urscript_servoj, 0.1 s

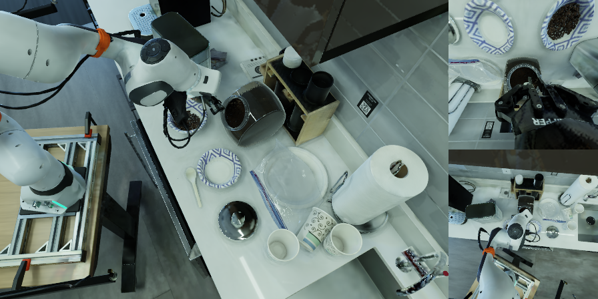R joints 45 -6 -29 -139 1 162 -9, 564 167 187, 41 17 -89, -38 93 0, 18. Camera 544 -410 988, 3 46 -89, 100 -6 0
servoj([0.7853, -0.0982, -0.5083, -2.4324, 0.0228, 2.8317, -0.1585])
rq_move(201)

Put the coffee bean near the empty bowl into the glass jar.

servoj([0.7633, -0.1499, -0.4387, -2.4990, -0.1125, 2.7848, 0.0468])
